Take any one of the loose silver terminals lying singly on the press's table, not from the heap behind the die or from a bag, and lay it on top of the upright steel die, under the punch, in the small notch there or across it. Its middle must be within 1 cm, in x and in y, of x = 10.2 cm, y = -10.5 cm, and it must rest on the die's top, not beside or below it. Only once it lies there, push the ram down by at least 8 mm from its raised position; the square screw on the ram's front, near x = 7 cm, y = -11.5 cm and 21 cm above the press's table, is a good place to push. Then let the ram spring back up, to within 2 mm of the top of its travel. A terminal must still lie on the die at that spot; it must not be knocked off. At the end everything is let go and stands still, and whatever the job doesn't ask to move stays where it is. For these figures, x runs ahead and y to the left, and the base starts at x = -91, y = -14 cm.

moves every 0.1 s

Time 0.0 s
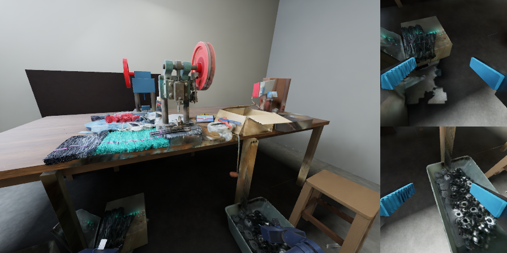C518 R607684377504569573600499496092e611641252 L400699361502570572600498499091e392645236 E500517

R500497501e500499502
R497488505500501502500e501498506 L503499501
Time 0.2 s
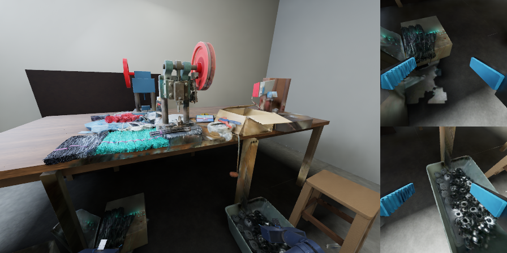C518 R607683377504569572600499496092e611641253 L400700361502570572600498499091e392645236 E500517

R496476510500502504500e503496513 L503499501
R495464514501503505500e505493520 L502499500
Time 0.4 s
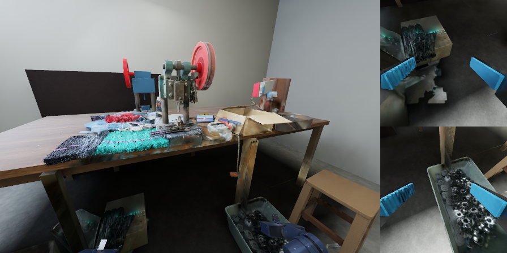C518 R607678380503569572600502494092e612640256 L400700361502570572600498499091e392645236 E500517

R493455515501503506500e506491525 L502499500
R492447514500503507500e507487529 L502499501
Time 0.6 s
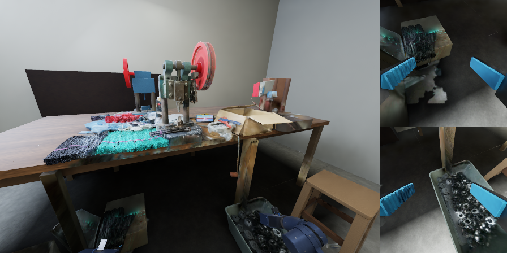C518 R605668383502569572600506492092e613637262 L400700361502570572600498499091e392645236 E500517

R490440512500503507500e508484533 L501499500
R488435508500502506500e509480535
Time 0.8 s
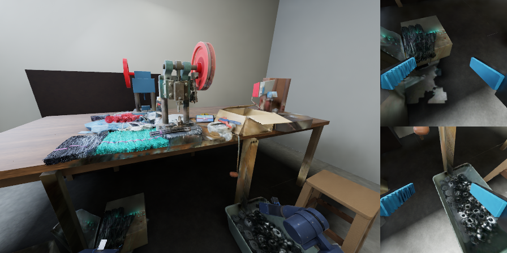C518 R603655385500570572599510490092e615633269 L400700361502570572600498499091e392645236 E500517

R487433502499501506500e510476536
R488432495499500505500e511473536
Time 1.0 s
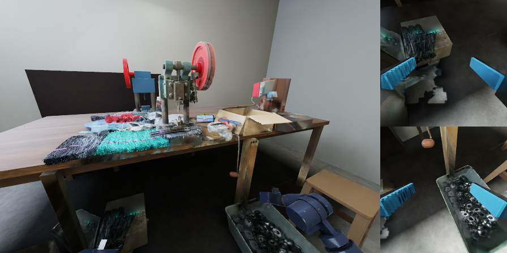C518 R601641385498570571598514489092e618628277 L400700361502570572600498499091e392645236 E500517

R490433488498499503500e511470534
R492437482498499501500e511468533
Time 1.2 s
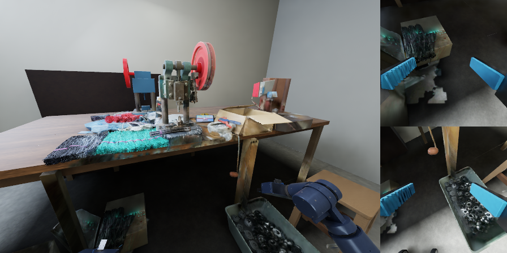C518 R599627382497572570598515489092e620621285 L400700361502570572600498499091e392645236 E500517

R495441478498500499500e510466530
R500447474498500497500e510465527
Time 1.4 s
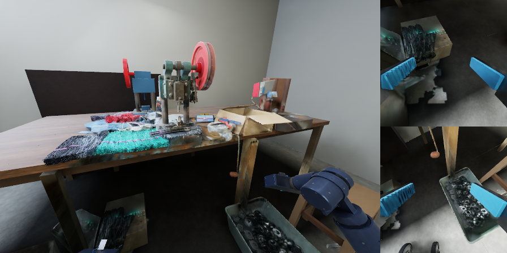C518 R599615377498573568598513489092e623614291 L400700361502570572600498499091e392645236 E500517

R503452472499500495500e509466523
R507458472499501494500e508468519
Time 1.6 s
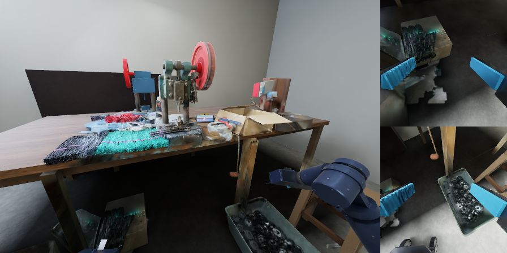C518 R600605371502574567599509488092e625607295 L400700361502570572600498499091e392645236 E500517

R509464473499501494500e507470516
R510470475499501495500e506474512
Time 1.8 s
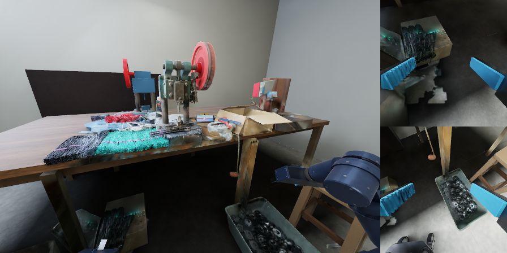C518 R603598365506575566599504487092e626601298 L400700361502570572600498499091e392645236 E500517

R509477480500501495500e505479509
R507484485500501496500e503485506
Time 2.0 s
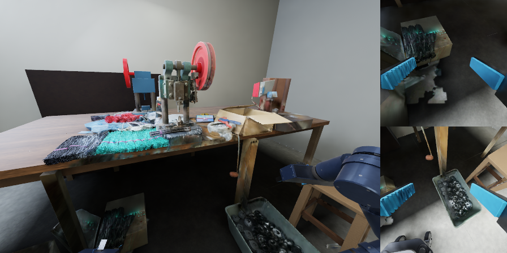C518 R605594362509575566599500486092e628597300 L400700361502570572600498499091e392645236 E500517

R503491491e501492503
R499496497e500497501
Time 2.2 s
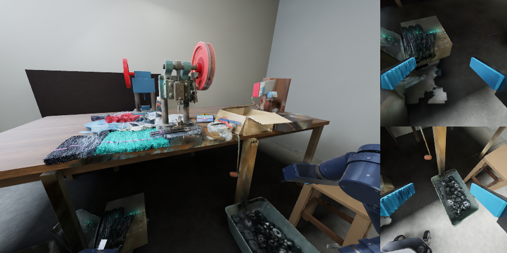C518 R606593360511575565599499485092e628595301 L400700361502570572600498499091e392645236 E500517

R498499499
R498500499
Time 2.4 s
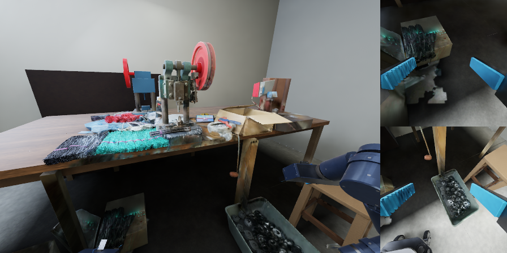C518 R606592360510575566599499485092e628595301 L400700361502570572600498499091e392645236 E500517

R498500499
R498500500
R497500500
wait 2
R500494500500500500460 L500494500
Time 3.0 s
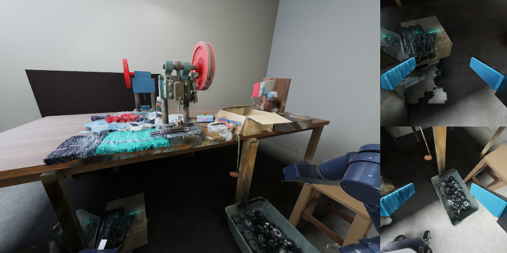C518 R606592360510575566599499485083e628594301 L400699361502569572600498499091e392645236 E500517

R500488500500500500460 L500488500
R499486500501500500460 L500486500
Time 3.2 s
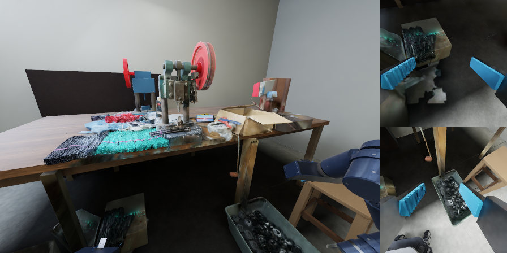C518 R606589360510574566599499485049e626593302 L400696361502569572600498499091e392645236 E500517

R499486500501500500470 L500487500
R499486500500500500484 L500487500
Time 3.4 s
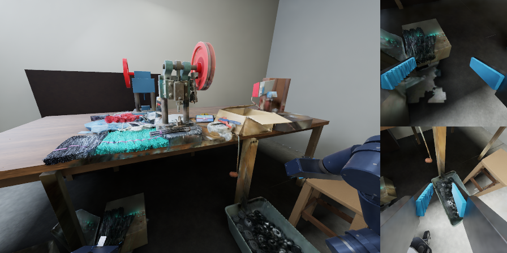C518 R606586360510574566599499486030e621593304 L400694361502569572600498499091e391644236 E500517

R497487500500501501495e485490504 L500486500
R500486500e494488501 L500486500
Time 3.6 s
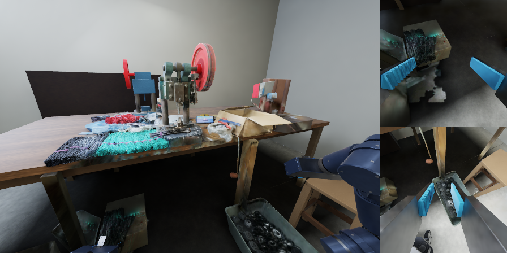C517 R606586360511574566599499484028e619593305 L401693362503570572600498498091e391645238 E500517

R500486500 L500487500
R500485500 L500485500
